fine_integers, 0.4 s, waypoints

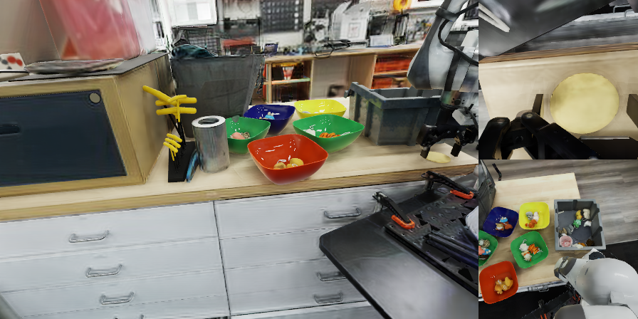R 265 -230 9, 3 -2 -100, 44 90 0, 85. Camera -98 578 398, 82 -33 -47, -41 -91 -7
26475,-23042,922,6974,30274,-147,8493

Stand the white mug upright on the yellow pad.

26194,-22910,921,6809,30347,-137,8440
